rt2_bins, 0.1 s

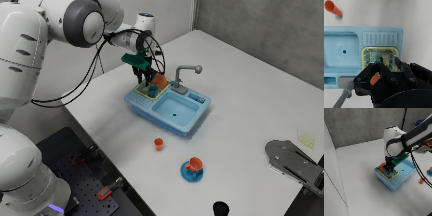R 611 231 150, -14 -3 -99, -22 97 0, 42. Camera 98 -436 878, 47 48 -74, 72 -69 1

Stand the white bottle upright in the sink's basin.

0 127 128 126 128 130 128 133
